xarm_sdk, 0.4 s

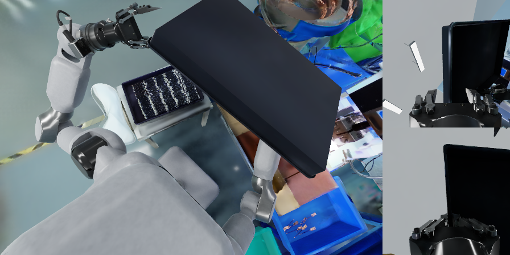R 551 65 433, 8 54 84, -96 -17 20, 8. L 345 295 479, 57 -74 35, -20 -54 -81, 58. Camera 133 -14 862, 18 18 -97, 70 -71 0
right.set_servo_cartesian([550.8, 65.5, 432.7, 13.7, 30.3, 106.9])
right.set_gripper_position(78)
left.set_servo_cartesian([344.9, 295.1, 478.6, -66.6, -27.5, -153.5])
left.set_gripper_position(558)

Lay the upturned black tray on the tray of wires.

right.set_servo_cartesian([550.9, 62.5, 437.4, 13.2, 30.1, 106.6])
right.set_gripper_position(0)
left.set_servo_cartesian([342.1, 289.2, 486.8, -65.6, -26.7, -155.4])
left.set_gripper_position(554)
